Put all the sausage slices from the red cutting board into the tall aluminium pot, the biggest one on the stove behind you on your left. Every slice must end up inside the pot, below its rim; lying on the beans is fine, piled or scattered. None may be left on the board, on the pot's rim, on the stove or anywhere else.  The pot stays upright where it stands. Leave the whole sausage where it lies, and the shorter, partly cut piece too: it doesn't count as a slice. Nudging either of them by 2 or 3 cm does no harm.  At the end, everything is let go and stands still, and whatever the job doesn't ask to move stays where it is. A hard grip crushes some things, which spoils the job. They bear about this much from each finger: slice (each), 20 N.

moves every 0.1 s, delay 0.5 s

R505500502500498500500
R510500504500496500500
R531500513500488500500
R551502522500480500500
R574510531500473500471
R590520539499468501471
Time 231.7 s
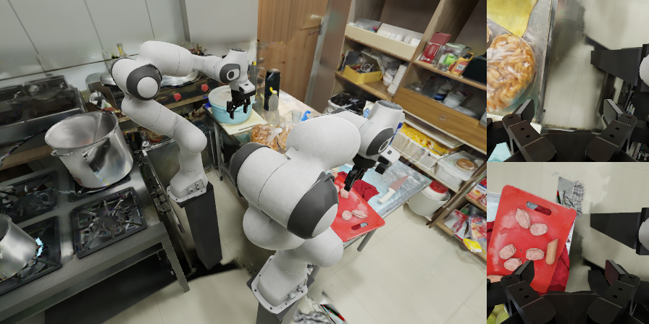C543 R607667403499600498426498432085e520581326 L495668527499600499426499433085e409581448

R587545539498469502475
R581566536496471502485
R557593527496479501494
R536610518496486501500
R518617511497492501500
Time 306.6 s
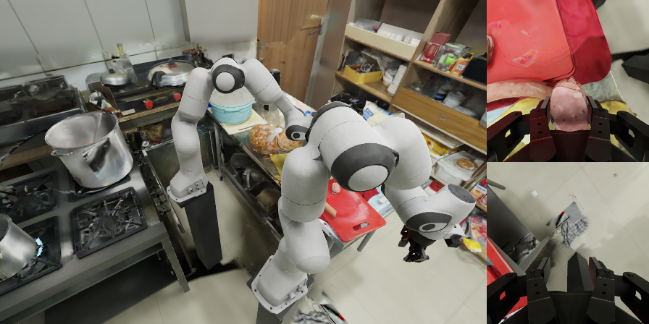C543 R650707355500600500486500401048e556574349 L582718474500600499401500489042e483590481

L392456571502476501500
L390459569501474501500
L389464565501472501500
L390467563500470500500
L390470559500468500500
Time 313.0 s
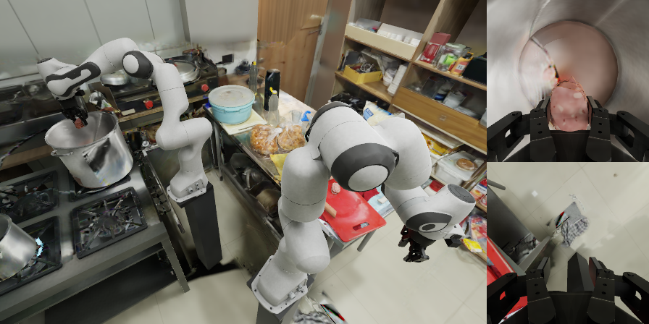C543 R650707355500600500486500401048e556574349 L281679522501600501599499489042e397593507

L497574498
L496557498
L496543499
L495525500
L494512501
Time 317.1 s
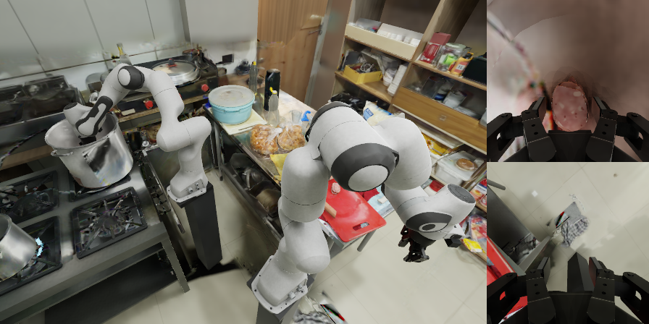C543 R650707355500600500486500401048e556574349 L279731521499600500599501489057e384611517

L506394498499497498500
L504413498498497498500
L503430498497497498500
L501456497496498498500
L500475497495498499500
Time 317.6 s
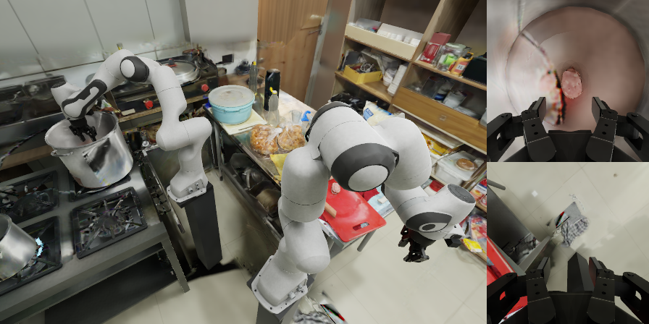C543 R650707355500600500486500401048e556574349 L279700522499600501599502487057e392599511

L499489496495497499500
L499496496495497499500
L499497496495497499500
L499497496495497499500
L499497496495497499500
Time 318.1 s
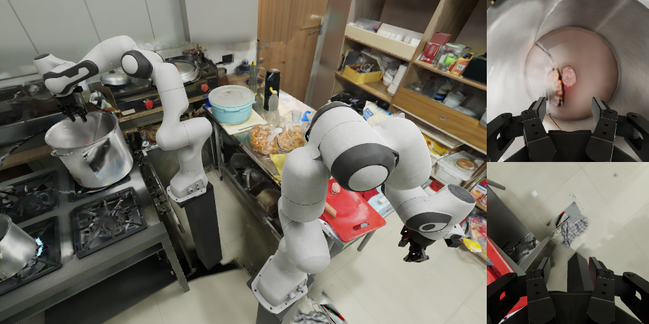C543 R650707355500600500486500401048e556574349 L281670522499600505599501487057e399589502

L499497495495497499500
L498497496496498499500
L497498497497498500500
L496499498
L497501499
L499502500
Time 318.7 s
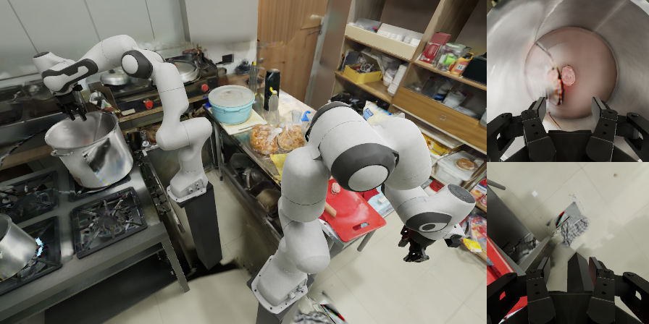C543 R650707355500600500486500401048e556574349 L281669522500600503599501488057e399589502

hold
hold
hold
hold
hold
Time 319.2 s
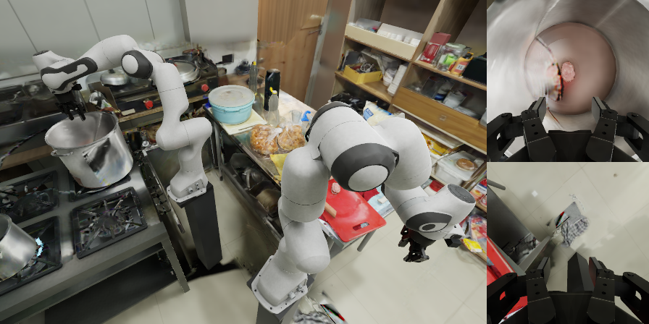C543 R650707355500600500486500401048e556574349 L280668521500600500600500490057e399589503

L502499501
L503499502
L510499505
L517499507500499500500
L534499512500498499500
L548500517501497499500
L569500524503496500500
L585500529504495500500
L606502535506495500500
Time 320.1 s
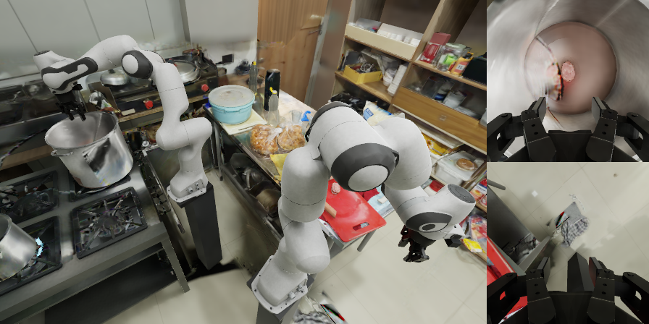C543 R650707355500600500486500401048e556574349 L281668522500600499600500490057e399589503

L621503540507496499500
L635505544509498499500
L644505547511500499500
L648503545511503500500
L648502541510505501500
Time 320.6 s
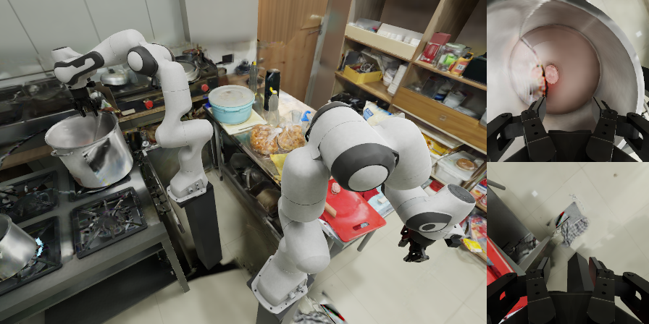C543 R650707355500600500486500401048e556574349 L298667528500600493600500497057e410582496

L646503535509507501500
L643505530507508501500
L641507524506511501500
L640509520506512501500
L641511513506514500500
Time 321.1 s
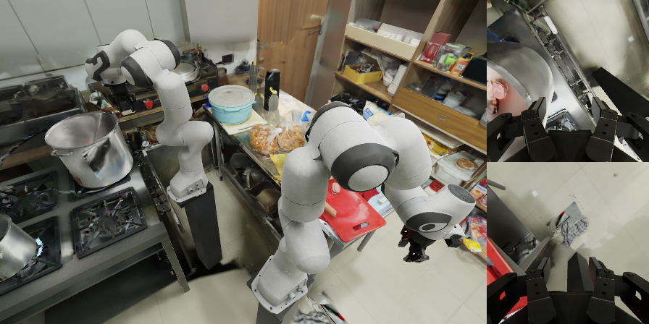C543 R650707355500600500486500401048e556574349 L344669545501600493600499501057e421575464

L641513507505515500500
L639515497505517499500
L638517489504517499500
L635518479504518499500
L633519472503518499500
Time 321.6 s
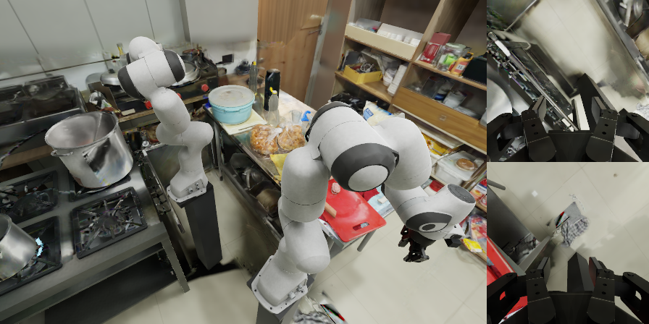C543 R650707355500600500486500401048e556574349 L397670557500600496599500488057e425578447

L630520462503518498500
L627522457503517498500
L624525450502516498500
L622527446501515499500
L620528442500513499500
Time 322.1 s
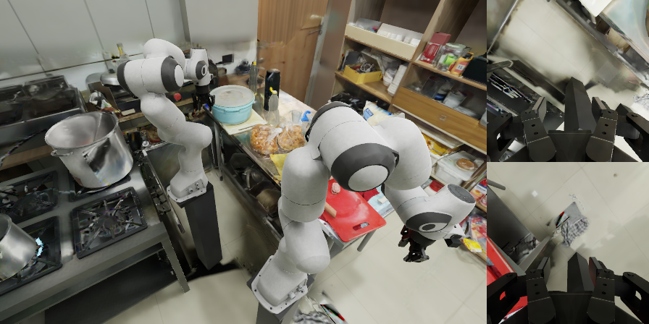C543 R650707355500600500486500401048e556574349 L450676556499600497594500466057e425578445

L621527440500511499500
L622527438499507499500
L623529437498505499500
L624531435498502498500
L625533434498500499500
